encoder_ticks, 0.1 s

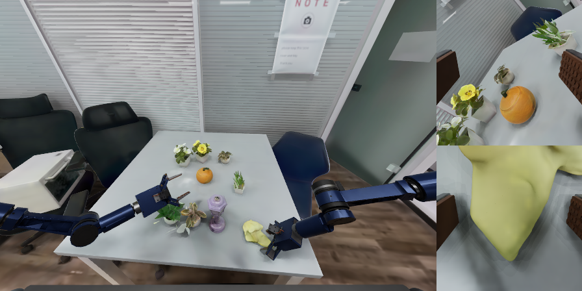R joints -25 32 -124 55 41 32, 296 -192 11, 22 36 -91, 86 -51 0, 75. L joints 47 29 -113 89 45 -110, 442 138 192, 66 -75 -8, -57 -42 -71, 74. Torso joints 30. Base. Camera 14 -1 668, 83 0 -55, 0 -100 0
1767,2416,637,2673,2514,2411,75,2583,2374,764,3064,2555,793,74,30,0,0,2048

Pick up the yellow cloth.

1767,2412,632,2672,2514,2413,58,2583,2374,764,3064,2555,793,75,30,0,0,2048
